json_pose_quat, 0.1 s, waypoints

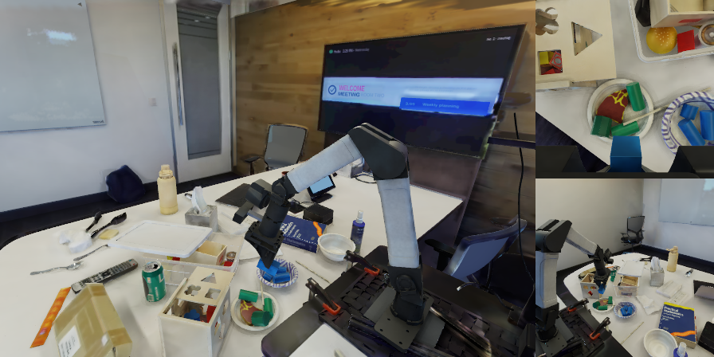R 344 107 186, 26 20 -94, 49 -87 -5, 27. Camera -91 567 678, 66 -67 -34, -70 -71 4
{"arm": {"position": [0.344, 0.107, 0.186], "rotation": [0.065, -0.955, -0.245, -0.154], "gripper": 0.027}}

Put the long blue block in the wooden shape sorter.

{"arm": {"position": [0.358, 0.149, 0.206], "rotation": [0.058, -0.955, -0.229, -0.180], "gripper": 0.021}}
